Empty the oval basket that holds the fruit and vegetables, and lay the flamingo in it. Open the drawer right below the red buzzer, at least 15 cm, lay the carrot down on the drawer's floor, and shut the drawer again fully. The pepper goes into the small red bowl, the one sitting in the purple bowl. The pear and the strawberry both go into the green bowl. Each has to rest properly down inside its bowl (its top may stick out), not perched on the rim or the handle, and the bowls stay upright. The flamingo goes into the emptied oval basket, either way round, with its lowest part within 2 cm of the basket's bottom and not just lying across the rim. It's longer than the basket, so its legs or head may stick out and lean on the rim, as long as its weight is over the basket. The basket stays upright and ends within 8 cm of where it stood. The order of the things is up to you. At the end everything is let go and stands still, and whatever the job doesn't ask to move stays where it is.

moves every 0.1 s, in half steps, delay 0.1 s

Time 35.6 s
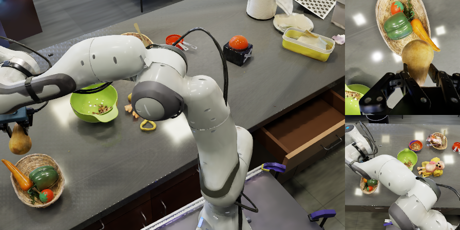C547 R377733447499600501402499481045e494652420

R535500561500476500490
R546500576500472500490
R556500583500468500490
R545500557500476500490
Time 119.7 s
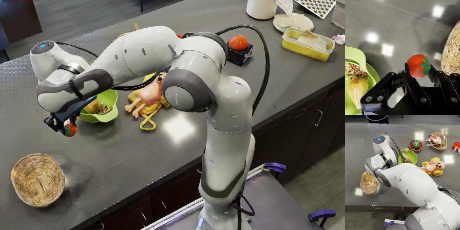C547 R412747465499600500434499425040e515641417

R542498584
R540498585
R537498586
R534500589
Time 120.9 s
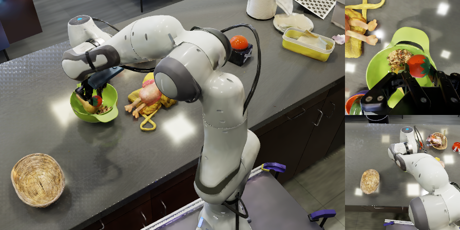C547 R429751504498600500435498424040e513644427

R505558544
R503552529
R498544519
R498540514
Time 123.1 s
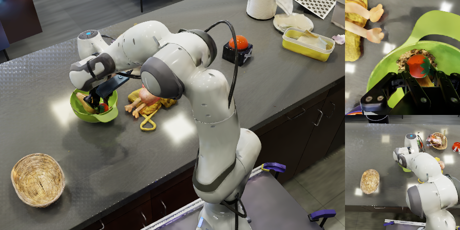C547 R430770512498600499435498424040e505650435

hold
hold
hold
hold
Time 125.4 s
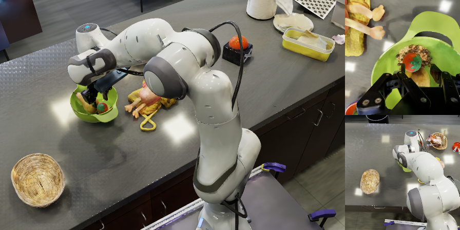C547 R429761512496600500434498425054e508648433

R518406499500548496500
R523418503501552494500
R533428510501554492500
R543432516501556492500
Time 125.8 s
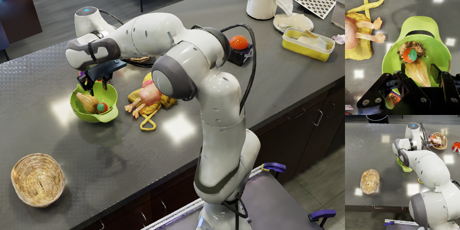C547 R430746513495600501419497441054e513644429

R556442522501556492500
R565450526501556492500
R573462527501556492500
R577472529501556492500
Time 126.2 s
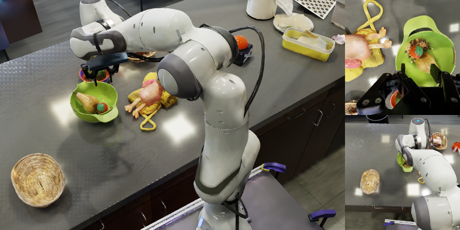C547 R437738516496600503406497465054e517642427

R581484529501556492500
R587492526501556492500
R589496525499556491500
R589498525501556492500
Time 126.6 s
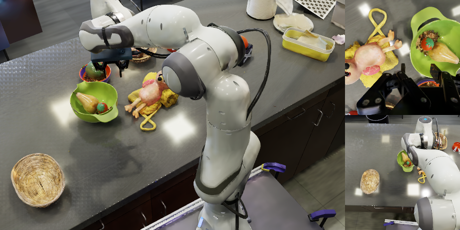C547 R447735521497600504400497492054e520641426

R589496525501556494500
R587496525501556494500
R587494525501556494500
R587494526501556494500
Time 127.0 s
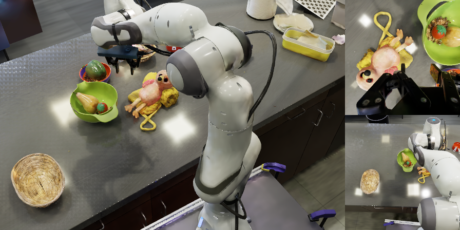C547 R458735526499600504402498519054e523640426

R585496526501556494500
R585496526501556492500
R585496526501556492500
R585496526501556492500
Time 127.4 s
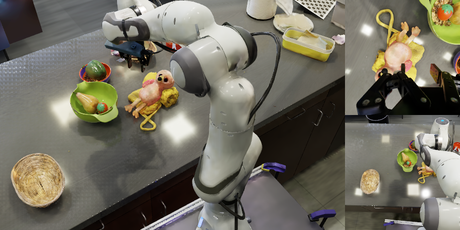C547 R469735531500600505410498544054e525640426

R586496524501556494500
R586496524501556494500
R564496514501540494500
R560496513501538494500
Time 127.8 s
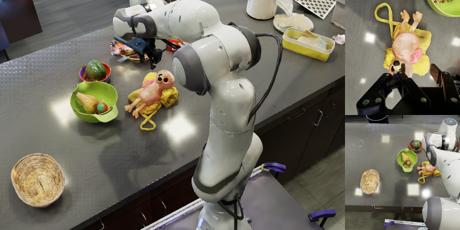C547 R479735536502600505425498566054e527640427

R554496510501536494500
R554496510501536494500
R545496506501526494500
R540496504499522493500
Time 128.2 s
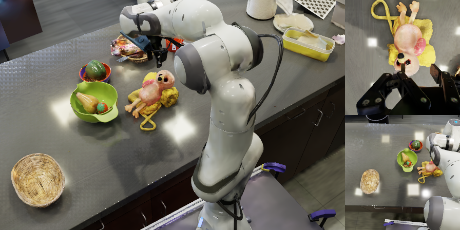C547 R486734538503600506437497578054e528640427

R535496504499520493500
R535496504499520493500
R535496504499520493500
R535496504499518493500
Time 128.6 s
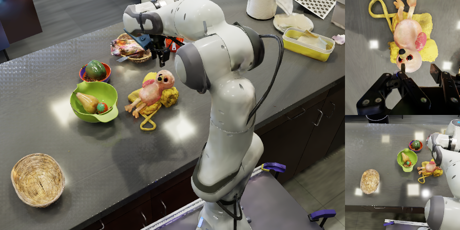C547 R489734539503600505444497583054e529640428

R535496504499518493500
R535496504499518493500
R529496504499514493500
R523496501499510493500
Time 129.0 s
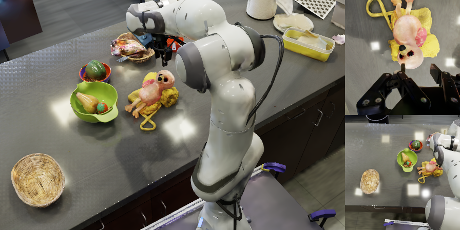C547 R492734540503600505450497586054e529640428

R518496499499506493500
R516496498499506493500
R516496498499504493500
R516496498499504493500
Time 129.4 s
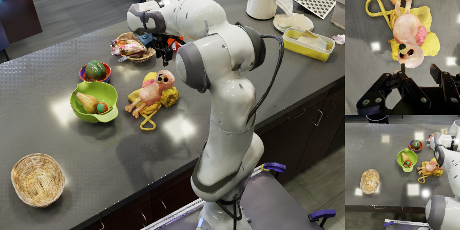C547 R492734541504600506451497587054e529640428

R512496497498504495500
R508496497
R503494499
R500496500
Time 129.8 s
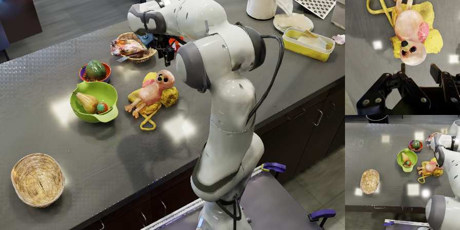C547 R494734540506600505453499588054e529640428

R497496501
hold
hold
hold
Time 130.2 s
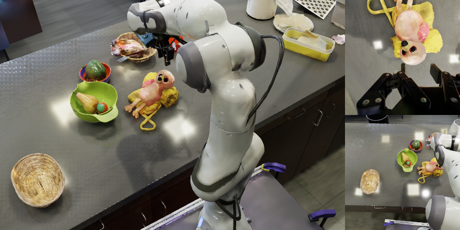C547 R494733540506600505453499588054e529640428

hold
R501524503500500500534
R501544503500500500534
R501574503500500500531
R501598507502500501522
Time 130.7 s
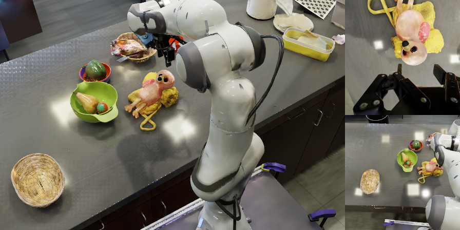C547 R495735540507600504453500588070e529640428

R500608511502500501513
R497592512504500502505
R495580511
R493566510502500505500
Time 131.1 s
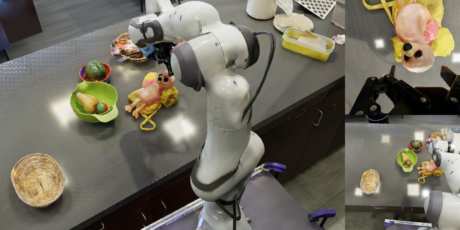C547 R496748540509600504453501588088e526641431

R492558508501500507500
R492552508501500507500
R494546508504500506500
R494540508504498506500
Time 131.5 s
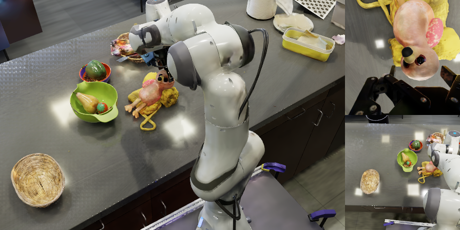C547 R496755540509599503454502589088e524643434

R494536508504498506500
R492534508503498508500
R492534508501498507500
R495534507501498507500
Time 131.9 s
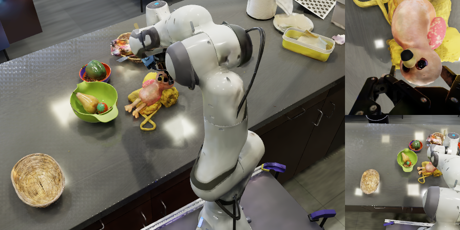C547 R496758541509599503455501589088e523643435

R495528507502496505500
R495524507504496506500
R495518507504496506500
R495514507504496506500
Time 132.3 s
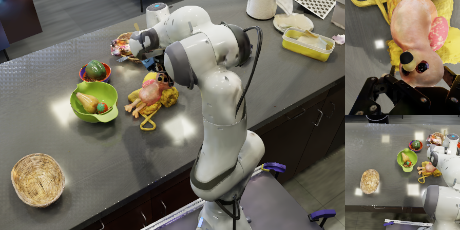C547 R496760541509600503455501589088e522644436

R495514507502496505500
R495512507502496505500
R496512505
R498510504
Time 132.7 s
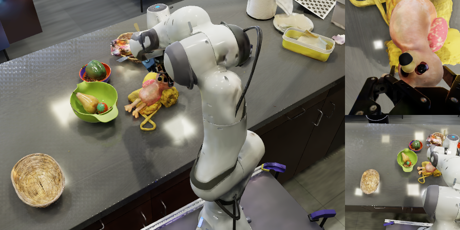C547 R496761541508600504454500589088e522644436

R499506502
hold
hold
hold
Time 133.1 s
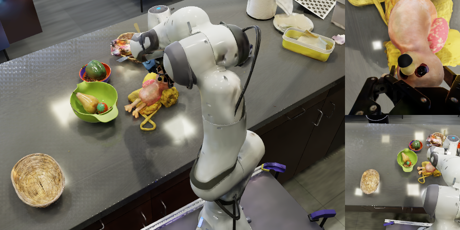C547 R495763541507600504453499588088e522644436

hold
R500498500500502500460
R500498500500502500460
R500498500500502500460
R500498500500500500460
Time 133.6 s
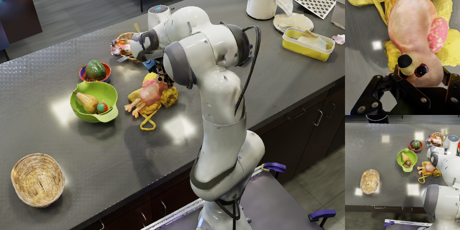C547 R495762542507600505453499588074e522644436

R498498499500500500460
R498498499500500500460
R498498499500500500460
hold
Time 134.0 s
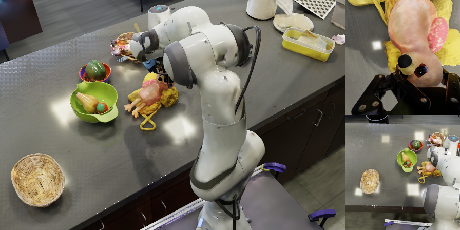C547 R496762542507600505453499588072e522644436

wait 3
R498482499
R498464499
R499428497
R502396496
R505372493
R509362493
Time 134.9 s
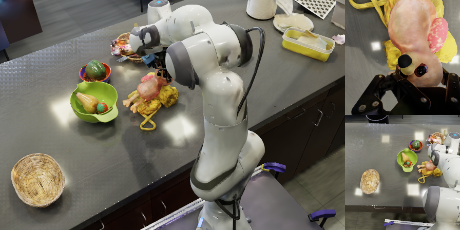C547 R494754543505600505453498588072e524643434

R512362492
R513366490498502495490
R512406492499504493490
R513446495499504493490
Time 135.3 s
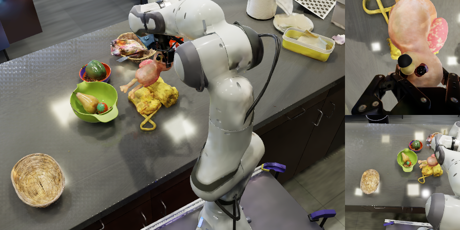C547 R494735542503600505452497588072e528640429

R513480495499504491490
R514496497499504491490
R512500497499502491490
R512500497499502493490
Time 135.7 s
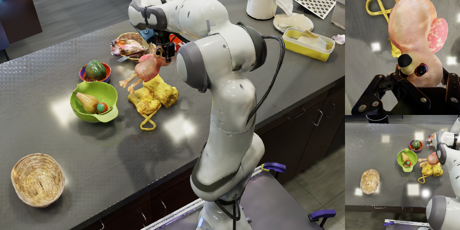C547 R494730542503600505453497588072e530640428

R510500498499502493490
R507498499
R504498502
hold
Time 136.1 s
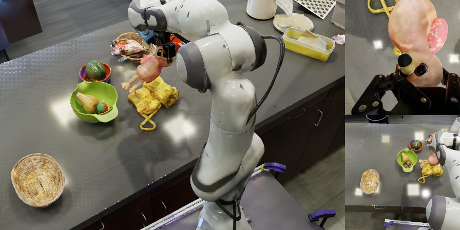C547 R495731541507600505453499588072e530640428

R501498503
R499498502
hold
hold
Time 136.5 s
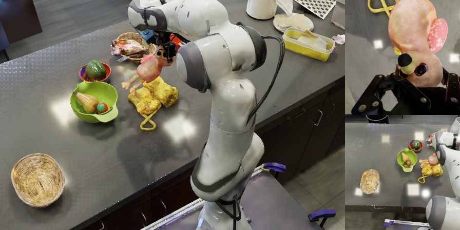C547 R495730541507600505453499589072e530640428

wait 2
R484502487497494501490
R467502471495488502490
R446500453492478503490
R433500438491472505490
R426498429489468506490
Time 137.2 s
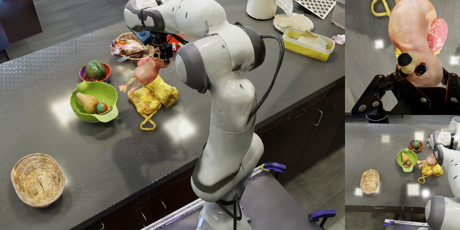C547 R491731538508600503449501586072e529640427

R444496439491474507490
R443494434490472509490
R441494431489470510490
R434494421488468512490
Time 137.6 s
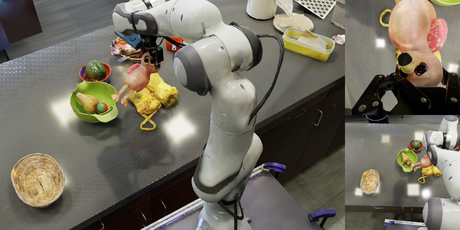C547 R482731531508600500439505579072e528639426

R444496432491474511490
R443496430489474510490
R441498424488472512490
R435498418486468512490
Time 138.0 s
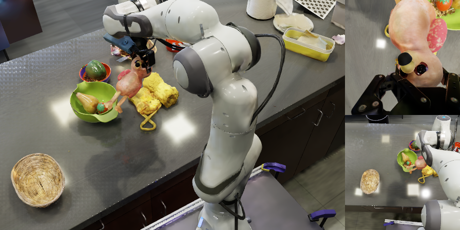C547 R473730523507600496430508571072e527639425

R447498431489474510490
R446498429489474510490
R442498427488472512490
R435496419486468512490
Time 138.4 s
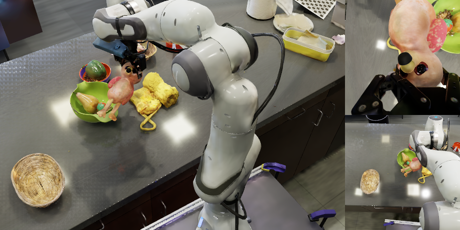C547 R464731515506599492421510561072e526639424

R448496434489474510490
R444494432489474510490
R442494432487472510490
R434494426486470512490
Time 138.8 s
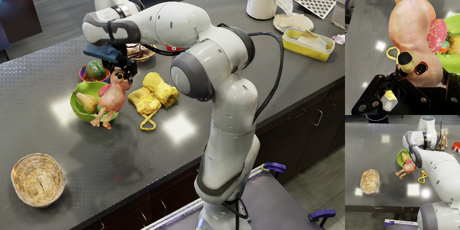C547 R455731506506599488414511550072e524639423

R445494441487474510490
R440494442487474510490
R437496440488472508490
R427498436485470509490
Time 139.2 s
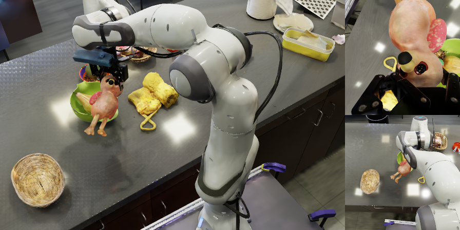C547 R447730497506599484408511538072e523639422

R438500447488476508490
R436500446488474508490
R434500445488472508490
R427500438485470509490
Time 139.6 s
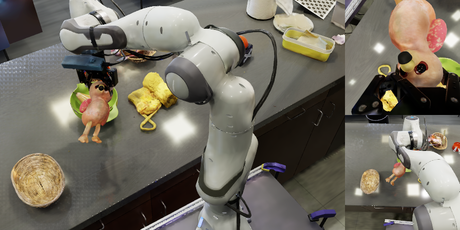C547 R438730488506598481404511526072e520640422

R437500449488476508490
R435500448486474507490
R432500445486472507490
R426498440483470508490
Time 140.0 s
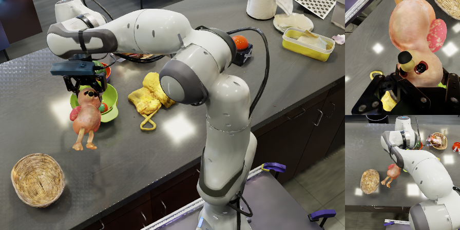C547 R430731480508597477402511513072e516641422

R436498451488476508490
R435498448486474507490
R432498445486472507490
R425496437483470508490
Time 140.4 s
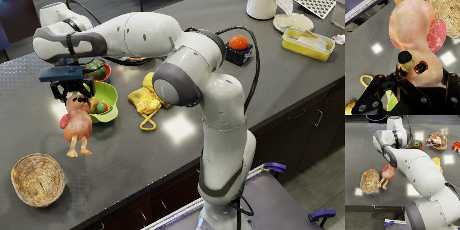C547 R421731472510596474401510501072e511643423

R434498450486476507490
R433498449486476507490
R429498448486474507490
R422498438485470509490
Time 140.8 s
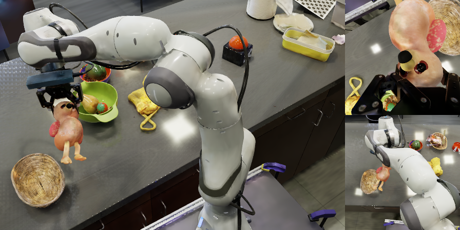C547 R412731464512595471401509488072e505646424

R434498450486476507490
R431500448486474507490
R429500448484472506490
R421500440483470508490
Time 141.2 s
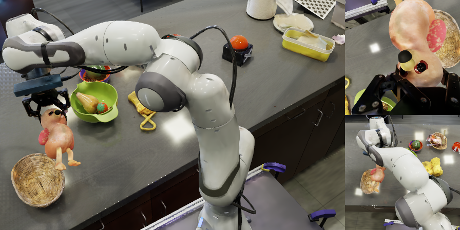C547 R404731455515594469403507475072e499650425

R432500451486476507490
R432512451486476507490
R430522450486476507490
R426530444483474508490
